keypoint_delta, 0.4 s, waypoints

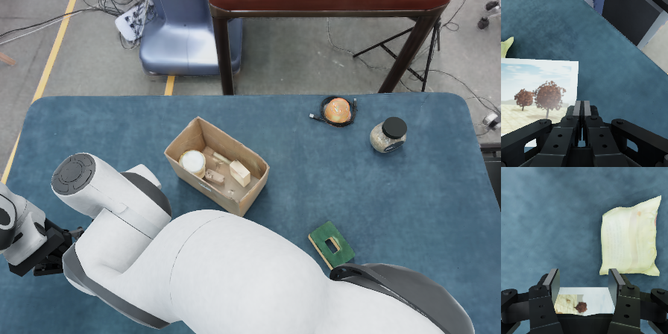R -260 754 175, 0 100 1, 69 0 -73, 46. L -389 748 77, 33 89 -32, -69 -1 -72, 1. Camera 866, 0 92 39, 100 0 0

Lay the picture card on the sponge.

R544497489501500505497500490 L545497509495500498491500489
